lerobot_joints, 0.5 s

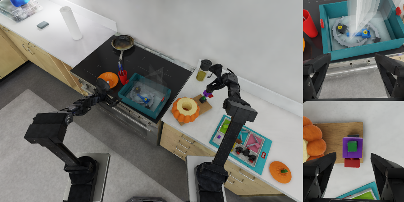R joints -17 39 -17 18 54 -56, 543 -401 188, 29 17 -94, 50 -86 0, 60. L joints 2 6 40 -92 34 123, 427 208 250, 61 -51 -60, -64 -77 0, 78. Camera -99 -23 1082, 51 2 -86, 5 -100 1
{"right_j1.pos": -17.2, "right_j2.pos": 39.2, "right_j3.pos": -17.1, "right_j4.pos": 18.4, "right_j5.pos": 54.5, "right_j6.pos": -56.0, "right_grip.pos": 77, "left_j1.pos": 2.4, "left_j2.pos": 6.5, "left_j3.pos": 40.0, "left_j4.pos": -92.5, "left_j5.pos": 33.8, "left_j6.pos": 123.4, "left_grip.pos": 100}

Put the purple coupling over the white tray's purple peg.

{"right_j1.pos": -16.9, "right_j2.pos": 41.3, "right_j3.pos": -16.3, "right_j4.pos": 19.6, "right_j5.pos": 51.2, "right_j6.pos": -56.5, "right_grip.pos": 79, "left_j1.pos": 2.4, "left_j2.pos": 6.5, "left_j3.pos": 40.0, "left_j4.pos": -92.5, "left_j5.pos": 33.8, "left_j6.pos": 123.4, "left_grip.pos": 100}
